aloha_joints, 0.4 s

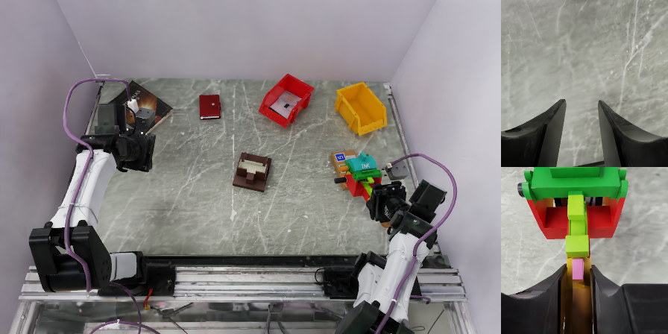R joints -33 37 28 -39 -32 -31, 201 -348 110, 78 13 -61, 17 -99 1, 24. L joints 4 73 60 -45 9 15, 297 303 150, 54 -14 -83, -24 -97 0, 37. Camera -200 28 953, 52 -3 -85, 0 -100 3
[0.065, 1.269, 1.053, -0.785, 0.164, 0.264, 0.41, -0.583, 0.640, 0.494, -0.675, -0.566, -0.532, 0.26]

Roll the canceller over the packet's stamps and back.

[0.065, 1.269, 1.053, -0.785, 0.164, 0.264, 0.42, -0.586, 0.631, 0.461, -0.648, -0.580, -0.532, 0.00]
